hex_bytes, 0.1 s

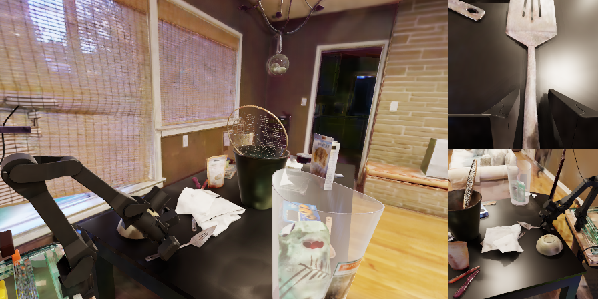R -157 501 652, 51 80 32, 55 -2 -83, 29. Camera 516, 1 23 97, 100 -3 0

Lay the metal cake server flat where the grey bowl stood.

7F781A7F4800800800A7C
